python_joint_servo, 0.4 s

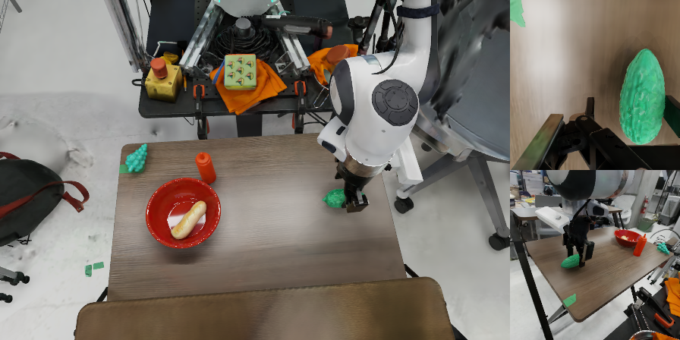R joints 34 41 -13 -109 17 147 94, 575 221 31, -2 0 -100, 99 11 -2, 68. Camera 915 12 816, -45 1 -89, 1 100 1
arm.servo_j([0.600, 0.717, -0.235, -1.899, 0.288, 2.560, 1.640])
arm.gripper.move(0.068)

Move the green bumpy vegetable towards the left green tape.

arm.servo_j([0.595, 0.756, -0.232, -1.860, 0.290, 2.579, 1.639])
